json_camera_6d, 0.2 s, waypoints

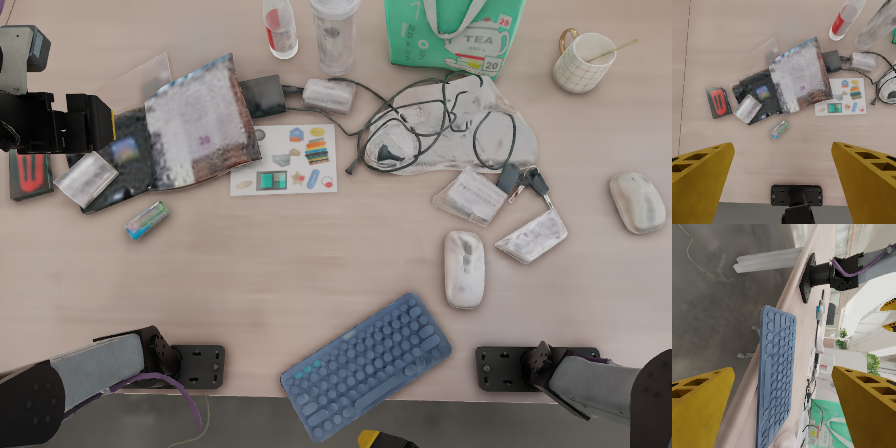R 57 325 610, -73 -32 60, -32 -62 -72, 93. L -336 -120 517, 2 -17 99, 100 -1 -2, 93. Camera 752, -2 -32 -95
{"right": {"position": [0.057, 0.325, 0.610], "rotation": [-0.602, 0.717, -0.350, -0.322, -0.619, -0.716], "gripper": 0.093}, "left": {"position": [-0.336, -0.120, 0.517], "rotation": [-0.010, -0.986, -0.168, 1.000, -0.008, -0.017], "gripper": 0.093}}

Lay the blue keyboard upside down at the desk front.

{"right": {"position": [0.050, 0.332, 0.604], "rotation": [-0.599, 0.688, -0.410, -0.284, -0.661, -0.695], "gripper": 0.093}, "left": {"position": [-0.336, -0.120, 0.517], "rotation": [-0.011, -0.986, -0.168, 1.000, -0.008, -0.018], "gripper": 0.093}}
